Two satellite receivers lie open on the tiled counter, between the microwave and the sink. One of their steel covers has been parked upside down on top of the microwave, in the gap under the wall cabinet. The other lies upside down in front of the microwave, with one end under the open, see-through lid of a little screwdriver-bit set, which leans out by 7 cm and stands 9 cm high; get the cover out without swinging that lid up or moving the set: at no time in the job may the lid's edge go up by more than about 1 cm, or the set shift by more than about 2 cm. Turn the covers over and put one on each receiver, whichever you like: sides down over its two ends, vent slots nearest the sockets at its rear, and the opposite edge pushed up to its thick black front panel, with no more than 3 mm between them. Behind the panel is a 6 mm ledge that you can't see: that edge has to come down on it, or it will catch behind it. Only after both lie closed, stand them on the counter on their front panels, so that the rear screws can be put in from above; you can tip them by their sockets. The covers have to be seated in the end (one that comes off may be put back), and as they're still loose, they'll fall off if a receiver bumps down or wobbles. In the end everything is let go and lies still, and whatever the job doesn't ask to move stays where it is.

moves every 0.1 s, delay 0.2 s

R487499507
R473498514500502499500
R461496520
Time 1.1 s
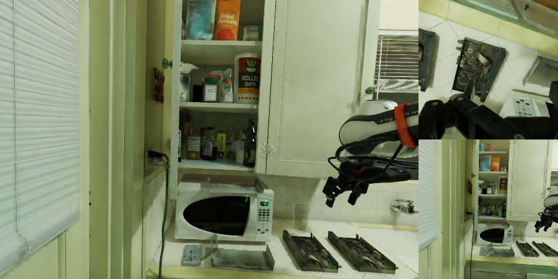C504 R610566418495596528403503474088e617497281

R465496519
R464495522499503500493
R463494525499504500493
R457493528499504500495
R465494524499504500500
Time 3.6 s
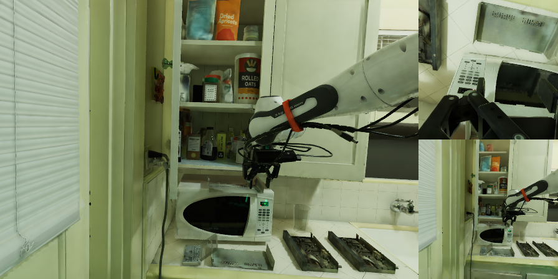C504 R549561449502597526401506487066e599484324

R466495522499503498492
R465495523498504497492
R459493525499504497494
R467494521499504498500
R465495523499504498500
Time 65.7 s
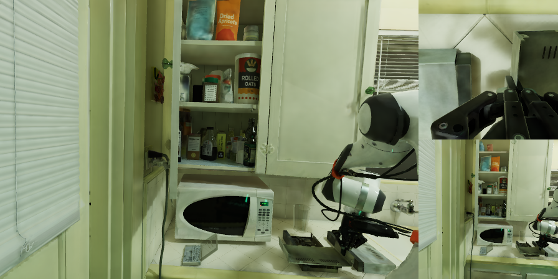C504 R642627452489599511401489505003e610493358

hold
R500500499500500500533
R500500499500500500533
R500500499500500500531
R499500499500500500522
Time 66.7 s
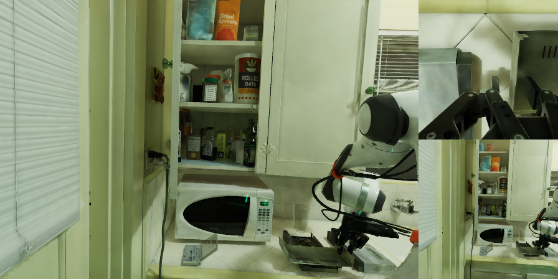C504 R642627452490599511401489506036e610492357

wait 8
R500495499
R500491499
R500480497501501502500
R500469494501502504500
R492465487504508513508
R484465479507515522508
R477468473510519530513
R474472469512521534506
R472475469513521535512
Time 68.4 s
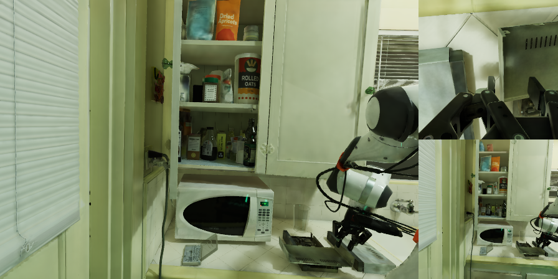C504 R640620451479596518404476514045e610490352

R471477472513521536507
R469483476512520537515
R469488481511519538510
R470497487509517539517
R471504492508515540510
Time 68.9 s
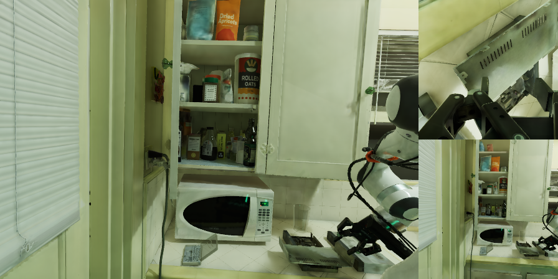C504 R630614442449575543431435532062e612487342

R475513498507513539516
R478520502506511537508
R483523504504508532512
R487522504503507527500
R492516506502504520505
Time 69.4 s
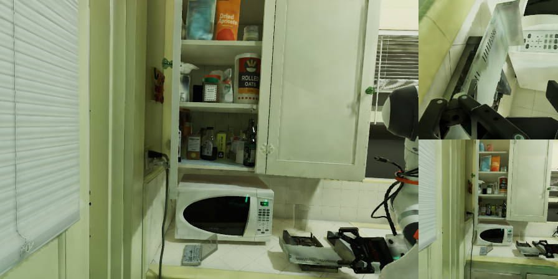C504 R618617438430536562481407533083e617491351

R496509507502503515500
R499503509502501510500
R500498509502500506500
R501496508502499504500
R501494507502499503500
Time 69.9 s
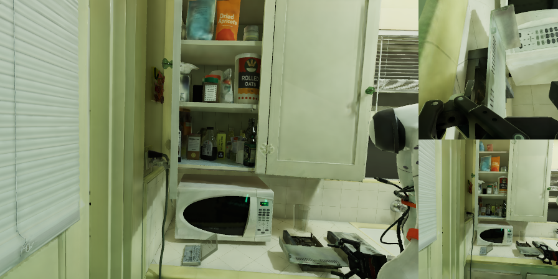C504 R615622438428524566498406533088e621498363

R500494506502499503500
R500495505502499503500
R500497504501499503500
R501499502
hold
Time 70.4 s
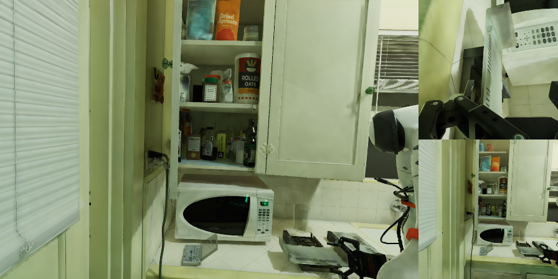C504 R615621439428521566500405531088e622498364

hold
hold
hold
hold
hold
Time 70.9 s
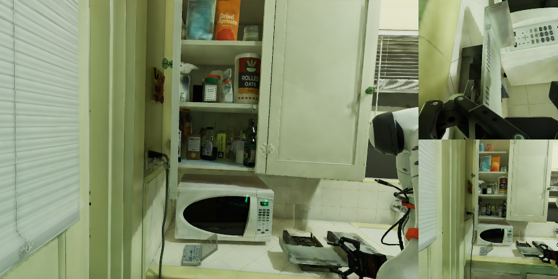C504 R616621440427520566501405530088e623499365

R493501504
R488502509500500501500
R484503513
R485504515
R490505512
R492506511
R494506510499503499500
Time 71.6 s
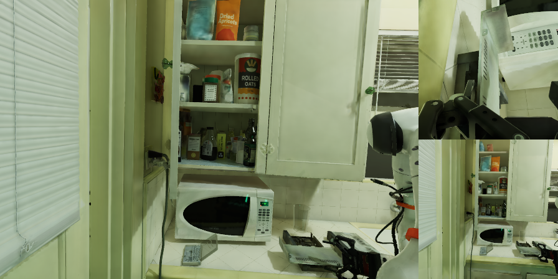C504 R611621442426519565502405530088e622500366

R494507511499503499500
R493507511499503498500
R493508511499502498500
R494508510499502498500
R496508508499502498500
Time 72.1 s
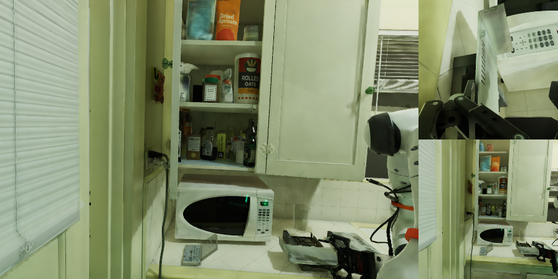C504 R608621445426517565503404529088e621500367

R498507506499502498500
R500507505499502497500
R500506504499502497500
R500506504499502497500
R500506504499502497500
R499505503
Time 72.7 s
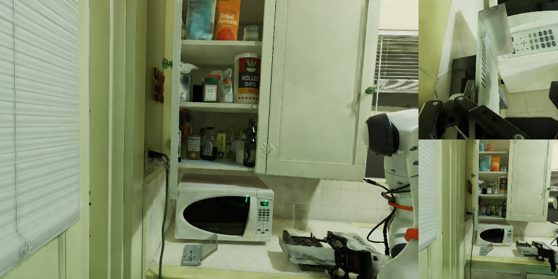C504 R608622446426518565503405530088e621501368

R500503501
hold
hold
R502499499
R502499499500500500460
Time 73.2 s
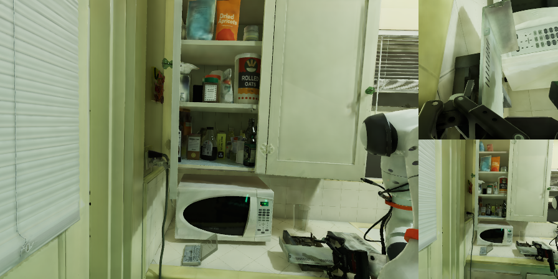C504 R607623447427520566502405531088e620501369

R501499499500500500460
R500499499500500500460
R499499499500500500460
R499499499500500500460
R499499499500500500460
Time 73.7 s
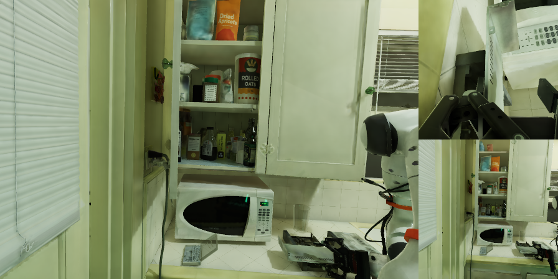C504 R608623447428520566502405531057e620501368

R499499499500500500460
R499499499501500500462
R499499499501500500472
R500498499501500500481
R500498500500500500491
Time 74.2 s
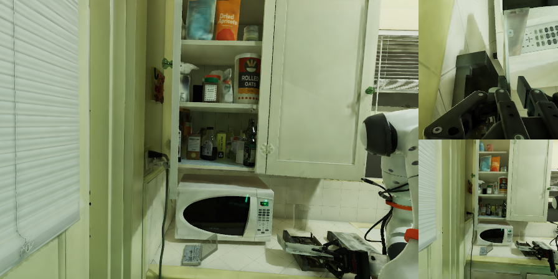C504 R607624447428520566502405531010e620501368

hold
hold
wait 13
R500494499
R500487499499500501497
R504471497494503506497
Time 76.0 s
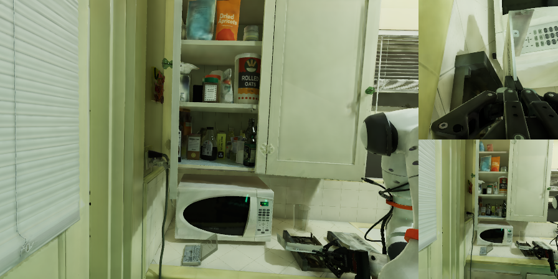C504 R608623447428520566501405531003e619499367

R508456496489505510497
R513450495482508515497
R516448494478511519497
R517453494475513522497
R516460493474513524497
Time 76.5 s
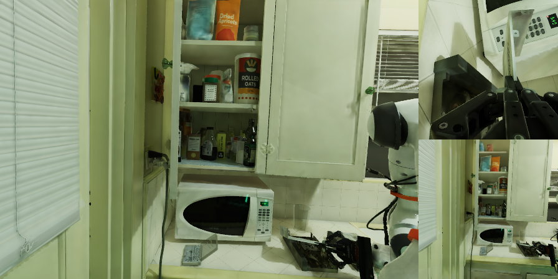C504 R611611448431521569517412544003e617494357

R515467494473513525497
R515471495473514526497
R514473497473514526497
R512474499474514526497
R508475501474513526497
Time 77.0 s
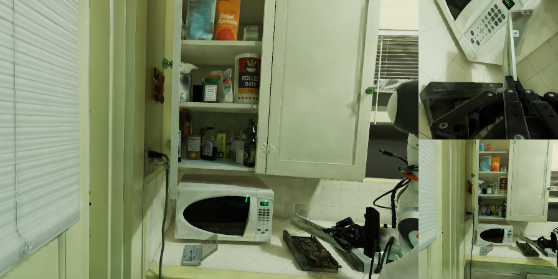C504 R617599447437523574549438561003e615488342

R504476503474513526497
R500482506474513527497
R497486507474513527497
R497495508475513528497
R499501509476513528497
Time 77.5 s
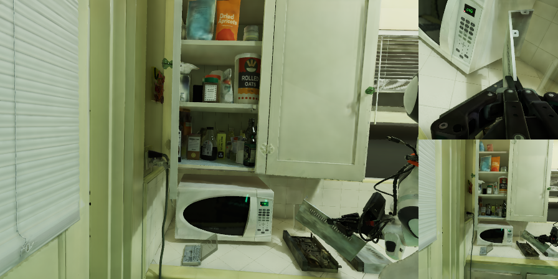C504 R621590449443527577577486562003e612485332

R501508513477514529497
R504512518477515529497
R505517526477515529497
R506522533476514530497
R508525543476514530497
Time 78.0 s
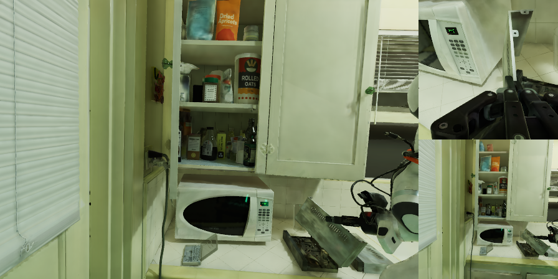C504 R621590451446529579584528547003e611485330

R509529551476514529497
R509532554477513527497
R509534554478512526497
R508535549482510522497
R508535543485509519497
